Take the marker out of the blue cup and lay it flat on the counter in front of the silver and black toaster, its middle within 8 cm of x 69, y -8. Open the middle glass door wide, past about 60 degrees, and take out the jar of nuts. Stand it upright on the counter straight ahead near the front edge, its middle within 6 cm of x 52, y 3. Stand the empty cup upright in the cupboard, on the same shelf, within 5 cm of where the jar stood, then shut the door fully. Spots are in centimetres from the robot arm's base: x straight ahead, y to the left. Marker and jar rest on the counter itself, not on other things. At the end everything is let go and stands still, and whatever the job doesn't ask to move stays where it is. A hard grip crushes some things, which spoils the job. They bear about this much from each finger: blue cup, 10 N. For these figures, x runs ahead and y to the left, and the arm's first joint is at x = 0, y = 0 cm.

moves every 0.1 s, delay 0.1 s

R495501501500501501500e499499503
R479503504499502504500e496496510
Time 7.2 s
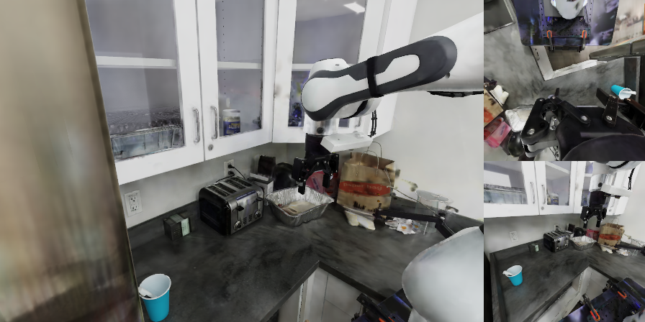C520 R551581405500600497412498453088e606498301

R455506507499505508500e491492521
R426510511497509513500e483488535
R399515513495513517500e475486549
R379520513492518520500e466485561
R364525511488523521500e456487571
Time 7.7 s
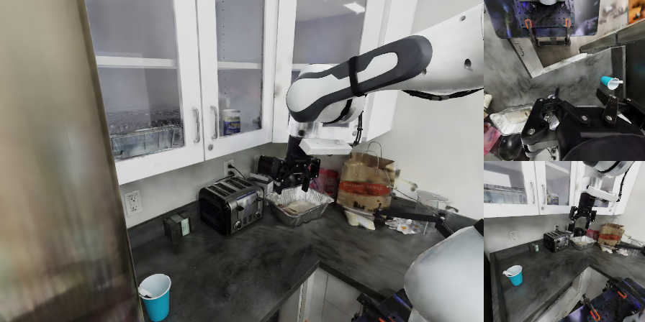C520 R526585406482598495409482463088e601496310

R400520509490518515500e464492556
R395525506487521515500e458496559
R386530502483526517500e452502561
R371539495479533518500e442509566
R403533495483525512500e453509551
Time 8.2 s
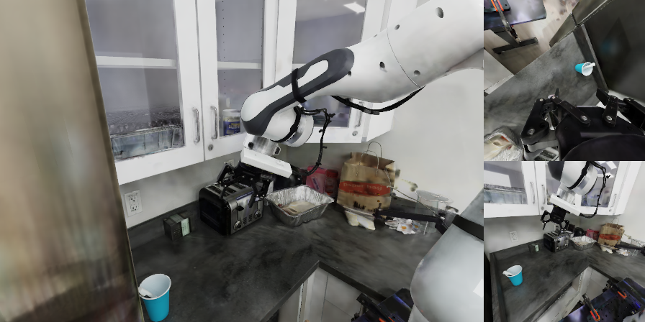C520 R484594405458590487410457495088e587494329

R405542492480528510500e447515552
R407549489477533509500e443522550
R405559482474539508500e437529549
R412572475472541505500e433536546
R426578472472540501500e434540541
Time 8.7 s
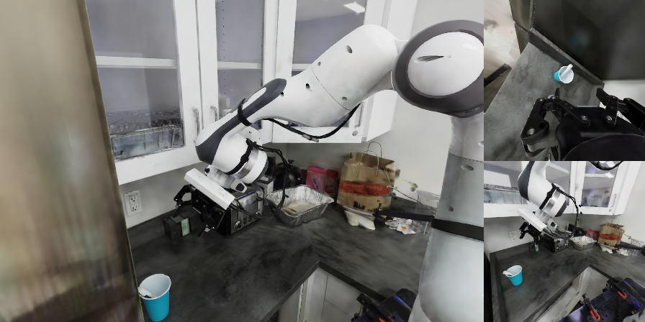C520 R451613396442580484423453543088e567501345

R443577473475538498500e440541533
R458568478478534497500e449538526
R470554483483528497500e461532518
R480536490488520498500e473523512
R487518497493513499500e485514506
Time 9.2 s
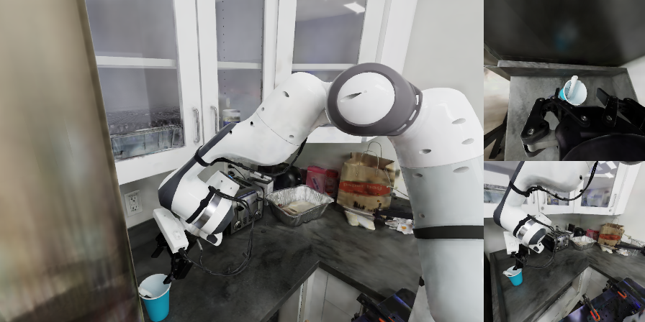C520 R437639385440579485444472578088e550512354

R491505502496508500500
R494498503498506501500
R496497503499504501500
R497498502499504500500
R498498501499503500500
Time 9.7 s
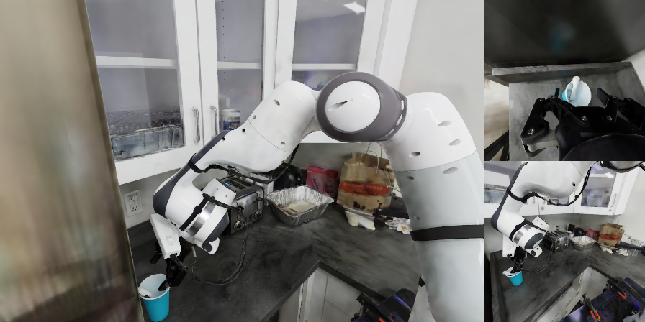C520 R436640385440579486448475581088e547514356

R498499500
hold
hold
hold
hold
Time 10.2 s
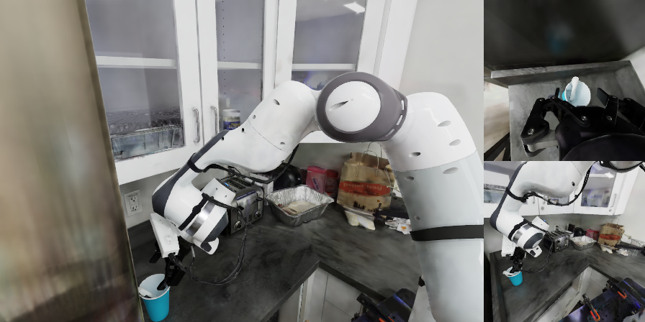C520 R435640385439578487450475583088e547514356

hold
hold
R498503501500500500462
R495505500500500500462
R488513499500500500465
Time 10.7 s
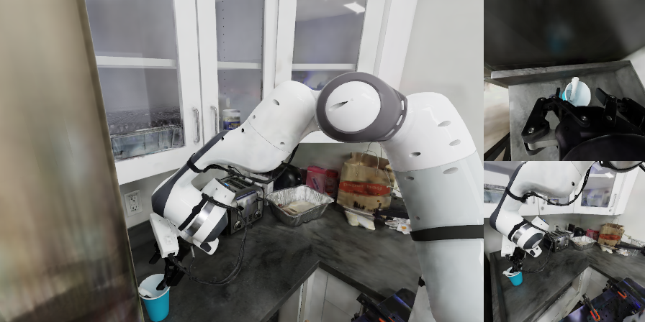C520 R435640385439578487450475583080e546515356

R482520498500500500475
R475527497500500500485
R471532497500500499495
R473530499
R476526500
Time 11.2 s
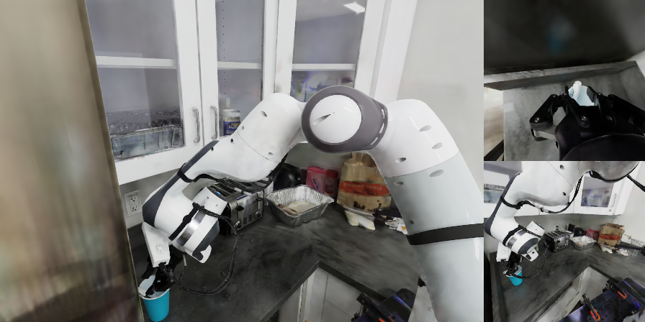C520 R428648382440579486450476583050e541521358

R483519503
R489512505
R494506505
R497503505
R499501504
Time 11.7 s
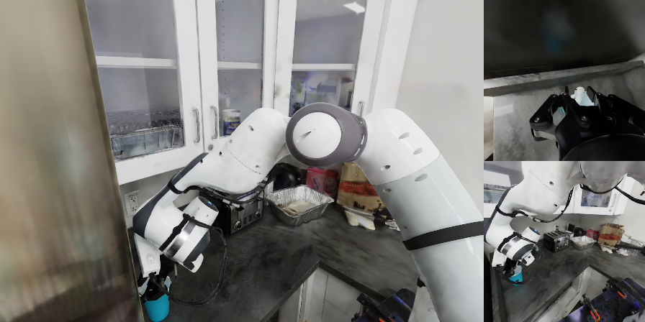C520 R424653382440579487451477584050e536527359

R500501503
R500501502
hold
R500501499500499500460
R500501499500500500460
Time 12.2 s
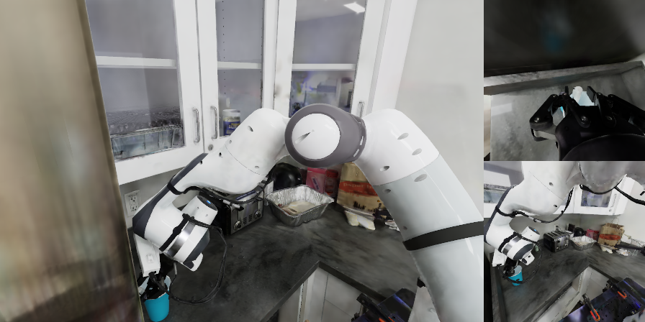C520 R424653383440579487450476583048e536527359

R501501499500500500460
R500500500500500500463
R500500500500500500473
R500500500500500500479
R500500500500500500479
